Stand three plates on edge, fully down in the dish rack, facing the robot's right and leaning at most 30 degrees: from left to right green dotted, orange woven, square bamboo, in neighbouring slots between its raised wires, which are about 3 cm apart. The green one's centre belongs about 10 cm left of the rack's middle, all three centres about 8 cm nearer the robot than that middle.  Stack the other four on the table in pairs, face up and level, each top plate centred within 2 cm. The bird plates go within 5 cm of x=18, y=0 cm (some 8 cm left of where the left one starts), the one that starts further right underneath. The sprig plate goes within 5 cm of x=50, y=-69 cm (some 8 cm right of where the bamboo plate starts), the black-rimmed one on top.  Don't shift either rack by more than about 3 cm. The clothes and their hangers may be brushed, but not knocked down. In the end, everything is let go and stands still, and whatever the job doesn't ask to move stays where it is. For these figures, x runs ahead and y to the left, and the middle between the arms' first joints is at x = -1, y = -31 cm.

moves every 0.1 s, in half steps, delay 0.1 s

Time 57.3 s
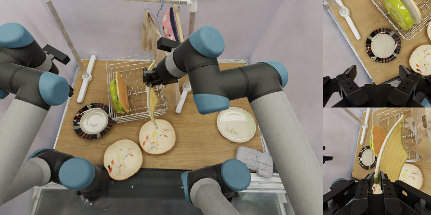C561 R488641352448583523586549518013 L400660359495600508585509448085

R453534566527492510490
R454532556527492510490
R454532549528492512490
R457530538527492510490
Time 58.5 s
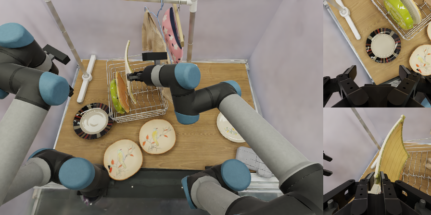C561 R469654370431557546572548549013 L400660359495600508585509448085

R497504502
hold
hold
hold
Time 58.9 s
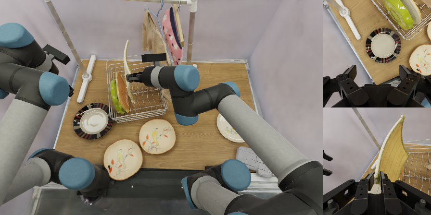C561 R468655370431556546572548550013 L400660359495600508585509448085

hold
R500508500501500502490
R500516500500498504490
R500526500499498505490
R501530502499496505490
R501532502499496507490
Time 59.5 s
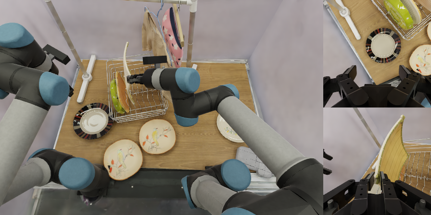C561 R468658370429554545570550551013 L400660359495600508585509448085

R499532503499496507490
R496532500
R490532499499500498490
R487530498500502496490
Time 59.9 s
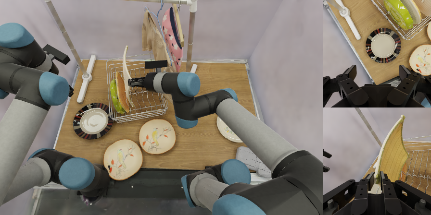C561 R467663370426552543567552553013 L400660359495600508585509448085

R486530499501502493490
R487528498501500493490
R487528498501500493490
R493526499
